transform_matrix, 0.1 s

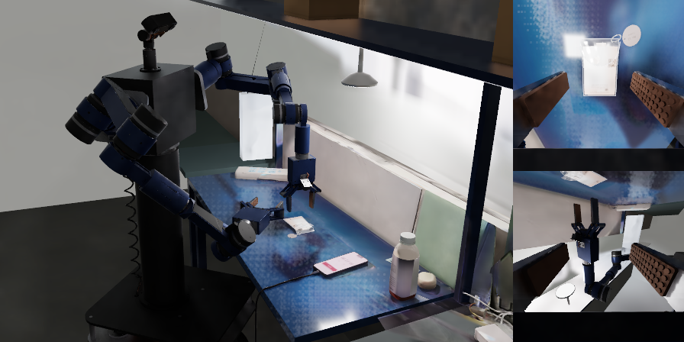R 420 -150 153, 5 100 0, -100 5 0, 74. L 469 26 66, 0 1 -100, -75 -66 0, 74. Camera 935 -1677 843, -32 88 -34, 94 34 0
right matrix: -0.001 -0.999 0.047 0.420 0.002 0.047 0.999 -0.150 -1.000 0.002 0.002 0.153; gripper: 0.074
left matrix: 0.664 -0.748 -0.003 0.469 -0.748 -0.664 0.006 0.026 -0.006 -0.002 -1.000 0.066; gripper: 0.074

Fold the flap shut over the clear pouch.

done
